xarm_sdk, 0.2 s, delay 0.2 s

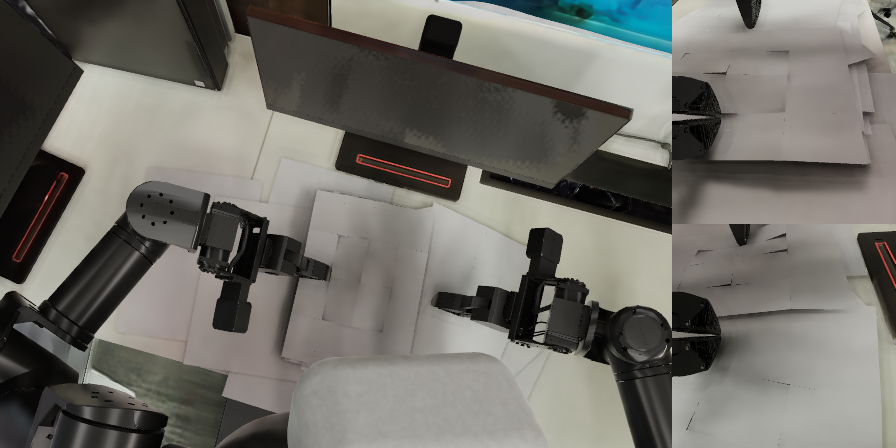R 285 -90 26, 3 59 -81, -4 -81 -59, 0. L 287 107 28, 0 -58 -81, 0 81 -58, 0. Camera 146 54 1129, 21 5 -98, 22 -98 0
right.set_servo_cartesian([284.9, -89.9, 26.2, -144.0, -0.1, -3.0])
right.set_gripper_position(0)
left.set_servo_cartesian([287.5, 107.0, 27.7, -144.5, 0.1, 180.0])
left.set_gripper_position(0)

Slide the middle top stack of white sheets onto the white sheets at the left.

right.set_servo_cartesian([283.8, -92.0, 23.1, -144.5, 0.0, -3.0])
left.set_servo_cartesian([288.1, 122.7, 28.0, -144.7, 0.1, 180.1])
